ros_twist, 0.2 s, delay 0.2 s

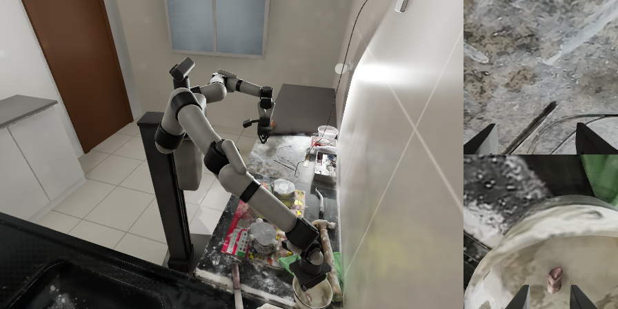R 495 -488 65, 4 -10 -99, 85 52 -2, 21. L 365 221 146, 0 -1 -100, 0 100 -1, 42. Base. Camera 311 -889 803, -8 82 -56, 100 10 0

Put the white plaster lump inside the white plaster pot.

right_twist: {linear: {x: -0.085, y: 0.220, z: 0.018}, angular: {x: -0.01, y: 0.04, z: 0.25}}
right_gripper: {position: 0.031}
left_twist: {linear: {x: 0.000, y: 0.000, z: 0.000}, angular: {x: 0.00, y: 0.00, z: 0.00}}
left_gripper: {position: 0.042}
cmd_vel: {linear: {x: 0.000, y: 0.000}, angular: {z: 0.00}}
